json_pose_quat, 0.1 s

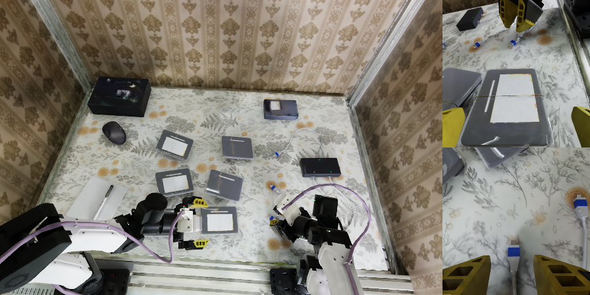R 180 -240 47, 47 49 -73, 73 -68 1, 36. L 153 -12 83, 12 -90 -42, -98 -5 -19, 92. Camera -83 -50 884, 53 -1 -85, 0 -100 1
{"right": {"position": [0.180, -0.240, 0.047], "rotation": [0.141, -0.852, -0.373, -0.340], "gripper": 0.036}, "left": {"position": [0.153, -0.012, 0.083], "rotation": [0.311, 0.574, -0.616, 0.442], "gripper": 0.092}}

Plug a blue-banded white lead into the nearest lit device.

{"right": {"position": [0.180, -0.240, 0.046], "rotation": [0.155, -0.842, -0.380, -0.351], "gripper": 0.035}, "left": {"position": [0.166, -0.031, 0.103], "rotation": [0.310, 0.554, -0.603, 0.483], "gripper": 0.093}}
